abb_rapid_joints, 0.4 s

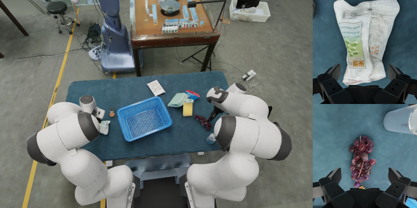R joints -19 7 -2 -138 17 132 51, 421 -371 108, -12 26 -96, -75 60 26, 85. L joints 20 13 6 -144 32 157 52, 418 477 64, -4 23 -97, -99 15 7, 85. Camera -32 4 1146, 48 0 -88, -2 -100 -2
T_ROB_R: MoveAbsJ [-18.6,7.3,-1.9,-138.5,16.7,132.3,51.2], vmax, fine, tool0;
T_ROB_R: g_MoveTo 85.0;
T_ROB_L: MoveAbsJ [20.5,12.6,6.3,-143.6,31.9,157.2,51.5], vmax, fine, tool0;
T_ROB_L: g_MoveTo 85.0;

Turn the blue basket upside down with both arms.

T_ROB_L: MoveAbsJ [20.5,8.1,5.0,-144.7,28.9,153.4,53.9], vmax, fine, tool0;
